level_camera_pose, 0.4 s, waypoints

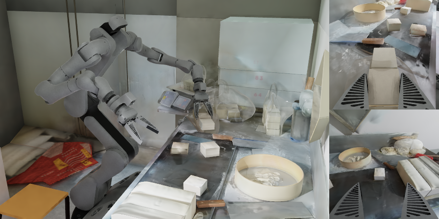R -70 625 1364, 71 56 -44, -53 0 -85, 118. L 250 777 1985, 10 72 -69, -99 0 -15, 89. Camera 861, 0 34 94, 100 0 0
R483656591571556456447500415118 L562694746510572431401500485089

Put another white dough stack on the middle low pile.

R483656591571556456447500415120 L563694746510571431401500486112
